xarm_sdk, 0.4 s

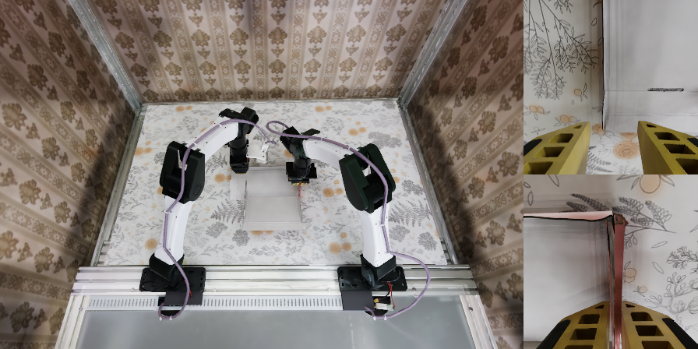R 334 -106 22, -1 0 -100, 0 -100 0, 5. L 392 105 51, -2 0 -100, -100 -4 2, 34. Camera -169 0 946, 50 3 -86, 0 -100 -3
right.set_servo_cartesian([334.1, -105.6, 22.2, -179.8, 0.5, -0.2])
right.set_gripper_position(48)
left.set_servo_cartesian([392.4, 105.1, 50.5, 179.1, 0.2, -88.0])
left.set_gripper_position(310)

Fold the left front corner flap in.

right.set_servo_cartesian([334.0, -105.6, 22.2, -179.9, 0.5, -0.1])
right.set_gripper_position(5)
left.set_servo_cartesian([398.9, 104.6, 43.7, 180.1, -0.2, -88.2])
left.set_gripper_position(313)
